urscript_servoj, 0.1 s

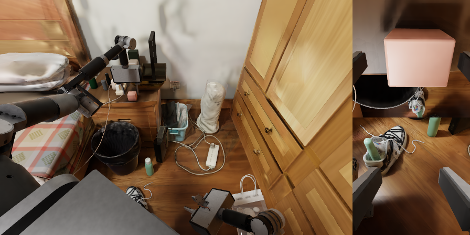R joints 121 -90 -140 -86 48 66 -33, 379 138 376, 7 71 -70, 99 -11 -1, 44. L joints -141 -53 112 -55 -42 101 -30, 670 732 516, 0 -1 -100, 59 -81 1, 72. Torso joints 145. Base. Head 34 43. Camera 128 43 1086, 61 41 -68, 56 -83 0
servoj([2.1071, -1.5688, -2.4428, -1.4980, 0.8464, 1.1559, -0.5824]) # right
rq_move(117) # right
servoj([-2.4662, -0.9184, 1.9629, -0.9639, -0.7298, 1.7636, -0.5306]) # left
rq_move(32) # left
set_torso([0.145])
set_base([0.000, 0.000, 0.0000])
set_head([0.6009, 0.7516])

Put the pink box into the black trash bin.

rq_move(119) # right
servoj([-2.4556, -0.9216, 1.9629, -0.9572, -0.7275, 1.7481, -0.5282]) # left
rq_move(30) # left
set_base([0.000, 0.000, 0.0001])
set_head([0.5999, 0.7515])
